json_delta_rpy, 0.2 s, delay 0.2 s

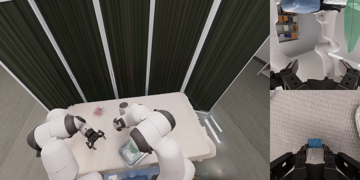R 479 1 59, 0 1 -100, -98 -19 0, 30. L 283 205 189, -69 -71 12, 72 -70 0, 85. Camera -50 -62 1107, 68 -4 -73, -10 -99 -4

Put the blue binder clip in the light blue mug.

{"right": {"position": {"x": 16.5, "y": -14.6, "z": 9.0}, "rotation": {"roll": -2.8, "pitch": -1.4, "yaw": 1.0}, "grip": 0.00}, "left": {"grip": 1.00}}
